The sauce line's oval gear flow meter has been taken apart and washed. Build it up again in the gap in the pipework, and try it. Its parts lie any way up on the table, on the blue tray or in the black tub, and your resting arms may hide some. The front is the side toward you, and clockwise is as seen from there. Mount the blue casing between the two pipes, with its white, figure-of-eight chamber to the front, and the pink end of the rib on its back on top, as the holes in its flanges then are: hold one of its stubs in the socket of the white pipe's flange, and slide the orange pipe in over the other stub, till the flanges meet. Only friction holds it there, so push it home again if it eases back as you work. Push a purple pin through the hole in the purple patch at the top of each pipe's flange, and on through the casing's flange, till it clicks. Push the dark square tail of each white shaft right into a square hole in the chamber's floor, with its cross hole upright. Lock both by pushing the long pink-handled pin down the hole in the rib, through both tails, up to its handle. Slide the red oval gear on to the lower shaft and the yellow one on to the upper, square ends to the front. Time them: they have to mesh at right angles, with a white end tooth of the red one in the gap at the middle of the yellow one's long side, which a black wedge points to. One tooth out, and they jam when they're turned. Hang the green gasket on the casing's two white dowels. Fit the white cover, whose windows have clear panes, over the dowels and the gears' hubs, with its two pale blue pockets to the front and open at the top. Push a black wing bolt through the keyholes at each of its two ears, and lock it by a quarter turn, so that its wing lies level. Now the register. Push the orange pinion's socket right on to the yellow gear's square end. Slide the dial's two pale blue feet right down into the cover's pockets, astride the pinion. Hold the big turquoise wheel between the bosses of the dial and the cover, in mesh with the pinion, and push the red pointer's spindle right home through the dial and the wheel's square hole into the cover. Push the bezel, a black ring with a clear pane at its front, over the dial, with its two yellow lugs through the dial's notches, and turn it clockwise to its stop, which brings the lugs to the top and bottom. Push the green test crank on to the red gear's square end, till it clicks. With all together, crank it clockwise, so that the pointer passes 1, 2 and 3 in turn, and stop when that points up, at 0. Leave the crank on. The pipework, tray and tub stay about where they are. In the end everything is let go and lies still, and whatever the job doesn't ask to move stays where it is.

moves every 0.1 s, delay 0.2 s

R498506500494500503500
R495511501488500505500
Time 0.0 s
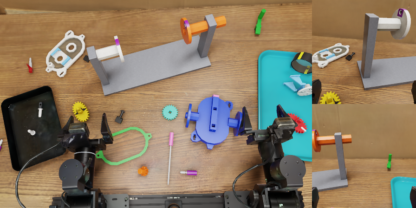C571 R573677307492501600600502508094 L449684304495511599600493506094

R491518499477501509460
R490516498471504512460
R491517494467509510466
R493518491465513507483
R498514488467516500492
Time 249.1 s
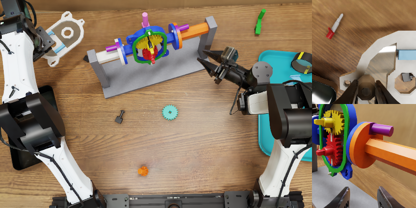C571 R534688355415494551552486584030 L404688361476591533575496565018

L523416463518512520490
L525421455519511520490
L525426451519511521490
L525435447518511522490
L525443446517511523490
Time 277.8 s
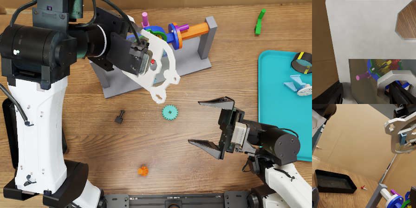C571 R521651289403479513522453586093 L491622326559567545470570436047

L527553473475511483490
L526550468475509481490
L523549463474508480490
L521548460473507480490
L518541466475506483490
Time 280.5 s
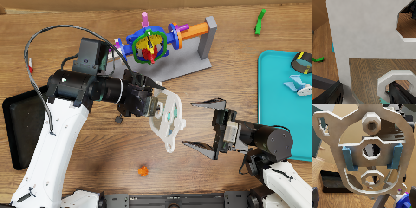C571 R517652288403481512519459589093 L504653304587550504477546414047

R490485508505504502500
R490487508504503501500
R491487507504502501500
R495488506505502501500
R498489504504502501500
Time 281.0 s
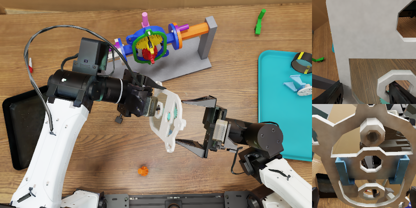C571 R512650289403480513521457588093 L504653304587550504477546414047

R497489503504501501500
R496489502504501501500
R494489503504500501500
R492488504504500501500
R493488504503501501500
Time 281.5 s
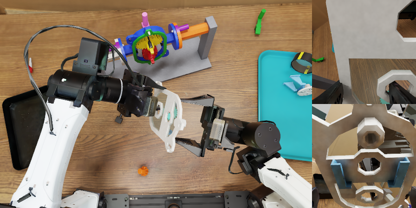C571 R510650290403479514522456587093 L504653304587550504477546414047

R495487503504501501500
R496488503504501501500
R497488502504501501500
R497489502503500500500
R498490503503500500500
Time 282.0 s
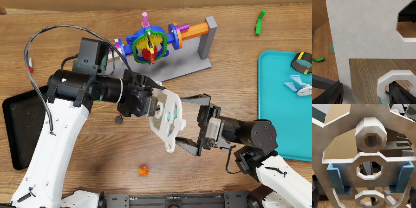C571 R508649290403479514522456587093 L504653304587550504477546414047

R499488502504500501500
R499489501504500501500
R499489501504500501500
R499491501503500501500
R500495501
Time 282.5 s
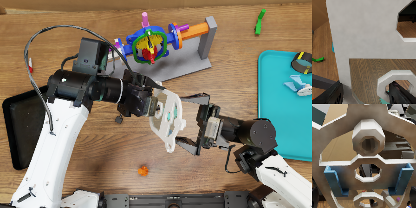C571 R507648291403479514523456587093 L504653304586550504477546414047

hold
hold
hold
hold
R500500500500500500469
R500500500500500499469
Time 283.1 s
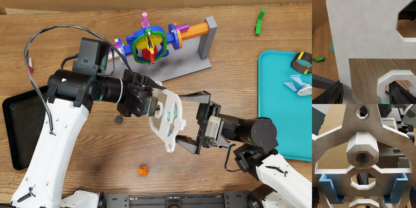C571 R507646291403478514523454586093 L504653304586550504477546414047

R500500499500500499485
R500500500501500500489
R500500500501500500489
R500501500500500500489
hold
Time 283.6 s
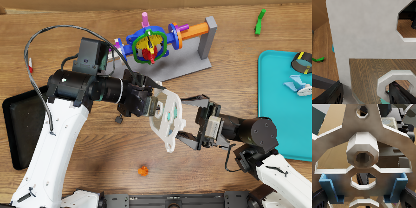C571 R507646291403478514523454586074 L504653305586550504477546414047

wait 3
L501500499500500500515
L502500498500501500515
L502500498500501500510
hold
L498498499
L495497500
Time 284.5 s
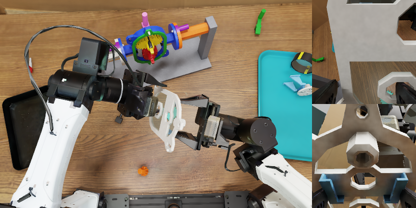C571 R507647291403479514522454586074 L504653305586550504477546414060

L489493500
L484487502
R501498501 L477479503504500498500
R501499501 L473475505506500498500
R501499501 L475477506508500498500
L480480507510501498500
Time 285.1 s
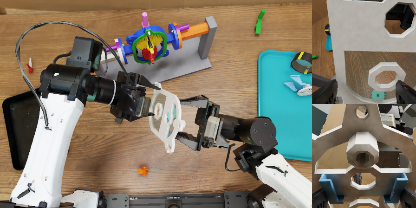C571 R507647291403479513522454586074 L498652302585552500476539411060

L488485506509502498500
L494489506508501498500
R497500509495503500490 L489495515509497501500
R494501519489507501490 L482499523510493503500
R489504539479516502490 L464507540514487509500
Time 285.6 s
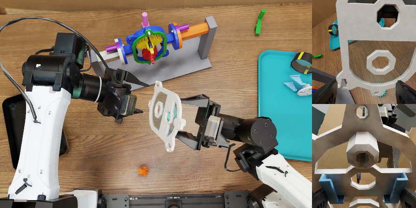C571 R507646292404478515523454586074 L493648303586551501476543413060

R484504556471523503490 L451514551515481514500
R485509568467532503490 L438519556515477517500
R489512573467537503490 L431521553512474518500
R493521574470542502490 L426521547509473518500
R495527575473545501490 L423519544507472518500
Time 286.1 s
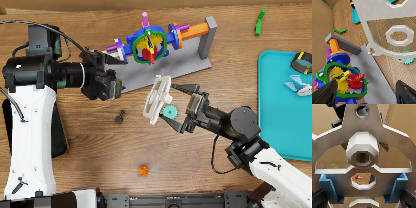C571 R502652304408488537539478589074 L480649319579556527485560421060

R499536569477548499490 L434515533504476514500
R504541563481550498490 L446513523502479511500
R507536554487547497490 L466511511499486506500
R509530548492543497490 L479508504497491503500
R509513538497531499490 L487506501497494502500
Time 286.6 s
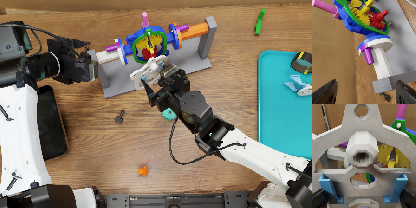C571 R497671332446519582583501555074 L455654337553562558495571429060

R507502530500520501490 L489505501498495501500
R504495518501510502490 L489504501498495501500
R501495511501505502490 L490504501498495501500
R499499506500502502490 L492503501499496501500
R497500505 L495503501
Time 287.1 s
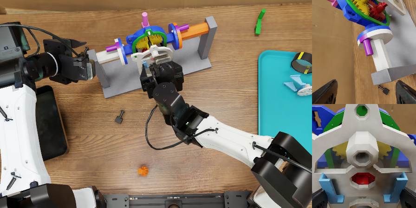C571 R499677343474524594596499527074 L452655337550564559496570428060

R497500505 L497501500
R496500505
R496500504
R498499503
R499499502
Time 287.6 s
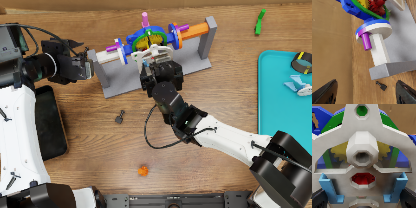C571 R499677343475524594597499526074 L450656337547565560498569427060

hold
hold
hold
hold
hold
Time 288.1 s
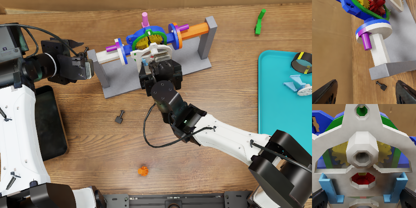C571 R498676344475523594597501525074 L450656337547565560498569427060

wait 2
R499501501
R498501502
R497501505
R496500507
R497500506
R497500506
R497500507
R497500507
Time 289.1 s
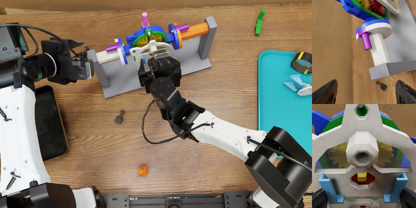C571 R498676347476523594597501525074 L450656337547565560498569427060

R498501505
R498500504
R498500502
R498500501
hold
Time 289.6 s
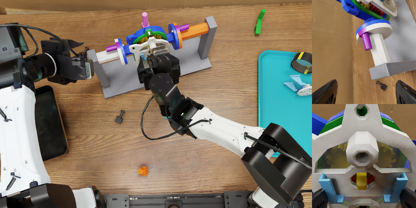C571 R497677349476524594597501525074 L450656337547565560498569428060

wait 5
R499499501499499500490
hold
R499499502500498500490
R500499503500498500490
R500500504500497500490
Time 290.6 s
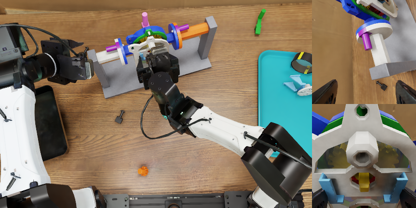C571 R496677349474524594597501526074 L450656337547564560498569428060

R500499503500497501490
R499499503500497501490
R499499503500497501490
R499499503500496501490
R499498503501497500490
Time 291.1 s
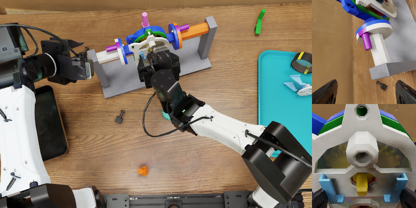C571 R496677351472525592596502529074 L450656337547564560498569428060

R499498502
hold
hold
hold
hold
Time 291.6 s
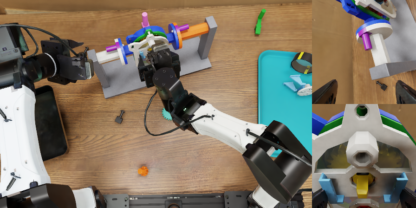C571 R496677351469525592595501532074 L450656337547564560498569428060

hold
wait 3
R500500502
R500499505500501500490
R500498507501502500490
R499496508501503501490
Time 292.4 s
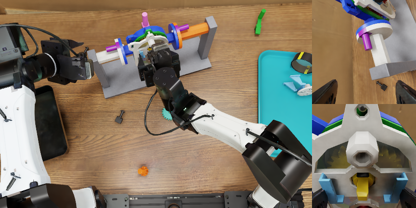C571 R496677352469525592595501532074 L450656337547564560498569428060

R500496508501503500490
R501496507501503500490
R502495506501503501490
R502494506501503501490
R502494506501503501490
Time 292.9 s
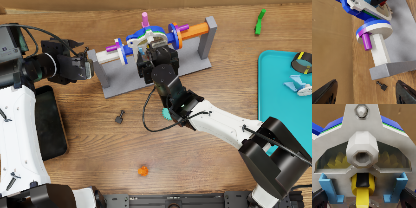C571 R495676354470524592595501531074 L450656337547564560498569428060

R502494506501503501490
R502494506501503501490
R502495506501503501490
R502494506501503501490
R502494506501503501490
R503494506501503501490
R503494506501503501490
R502495506
R502495506501503501490
R502494506
R503494505
R503494505
R499498501500500501521 L495506508497497496500
R496500498500499500521 L489512516495493492500
R496501497500499500514 L478527531489485483493
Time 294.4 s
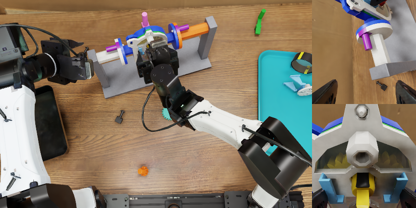C571 R495676354471524593595501530077 L450656337547564560498569428060

R498503498 L469542543484479476493
R498502498 L465555546482476471500
R498503498 L466559544482476469500
R500502495 L469565537483478467500
R501501492 L470571533483479466500
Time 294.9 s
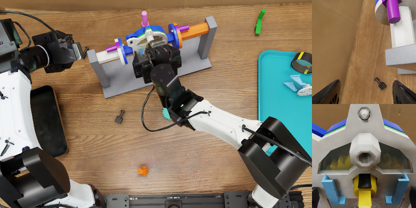C571 R495676354470523593595501530093 L438666352547559566526562426054

R504499484 L471577524482479464500
R508497476 L473579519482480463500
R514493463 L475580511482481463500
R516488455499502500500 L477581505482482463500
R534488462499508498500 L485568499484486468500
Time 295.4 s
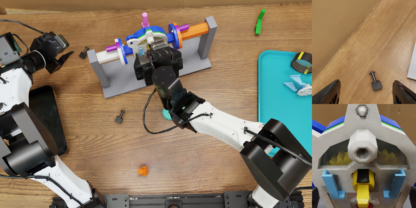C571 R496676353470524592595501531093 L425689365548550572561540432054

R551491473498514496500 L491555496486489473500
R574498488498523494500 L499533497490494481500
R586502497500529494500 L502520498493497488500
R596508501502534495500 L503515498495499492500
R598513498502535495500 L502515499496499495500
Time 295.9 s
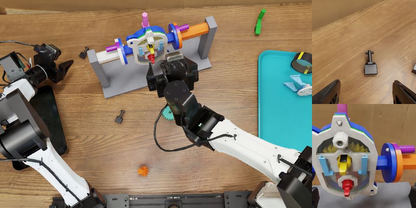C571 R510669341481524595598497521093 L416711367550543575581507442054

R581513493502530496500 L502515499496499496500
R564507491503524497500 L502516498496499497500
R540504490502515499500 L502514498496500497500
R525504491501510499500 L501509499
R515504492500506500500 L500504500
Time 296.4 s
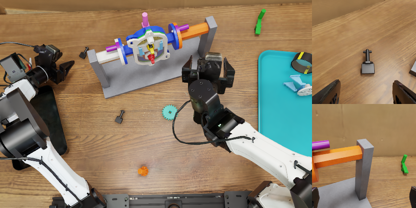C571 R539671343516521597599492486093 L417713367551542575582502443054

R512505492500505500500
R511506492499504500500 L499497501
R511506492499503500500 L499497502
R508505494 L499497502
R505503496 L499496502
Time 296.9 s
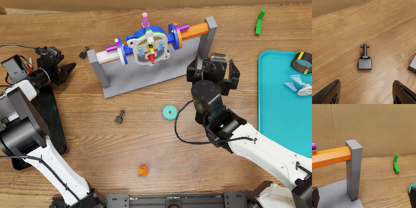C571 R542671342521520596598492481093 L417715366552543573582499443054

R503503498 L499497502
R502503499 L499496502
L499497502
L499498502
hold
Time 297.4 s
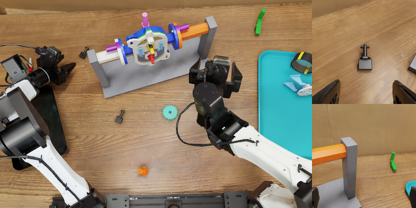C571 R544672341522520595597492479093 L417715366552543574582499443054

hold
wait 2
L505506503
L509512506501499500500
L514521512
L519530511497498498500
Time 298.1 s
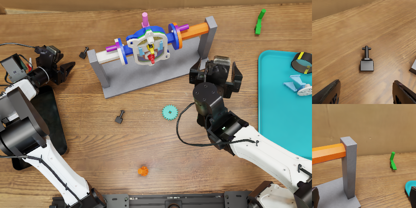C571 R544672341522520595597492479093 L417714367552542575582501443054

L522534509494497497500
L520529509494497498500
L515523508494497498500
L513520507495497499500
L510516508497498500500
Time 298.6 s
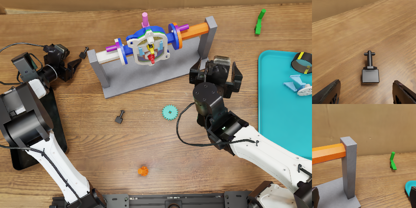C571 R544672341522520595597492479093 L421721373551540576582502443054

L509511509498498501500
L507508509
L507506510
L507506510
L507507510
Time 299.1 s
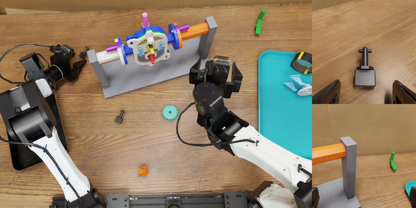C571 R544672341522520595597492479093 L424725375551541575583499444054

L506506508
L505505506
L504504505
L503503504
L504503504
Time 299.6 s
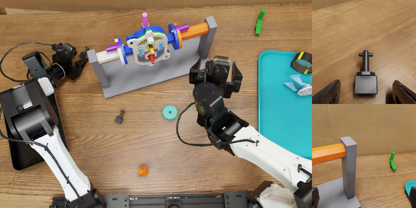C571 R544672341522520595597492479093 L425726377551542575583499444054

L504503504
L503503503
L501503502
hold
hold
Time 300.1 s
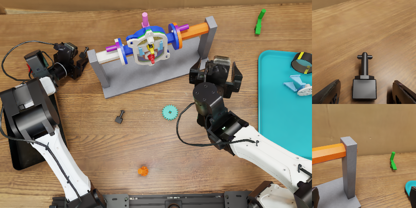C571 R544672341522520595597492479093 L426727378550542575583500445054

hold
hold
hold
L501499500500500500460
L501500500500500500460
L500500500500500500479
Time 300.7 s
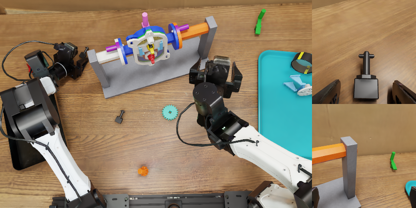C571 R544672341522520595597492479093 L426727378549543576584500445054

L501500500500500500489
L501500499500500500489
L500500499500500500489
L500500499
hold
L498496498
L496493497
L495480494
L494466492
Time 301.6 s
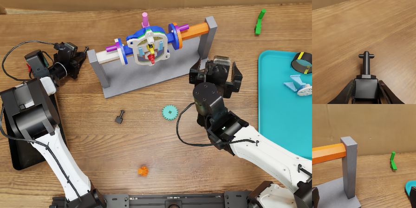C571 R544672341522520595597492479093 L426727378549543576584500445023

L501444493502500499490
L509423497505501499490
L517409498506501498490
L524407497505502497490
L533410493503502496490
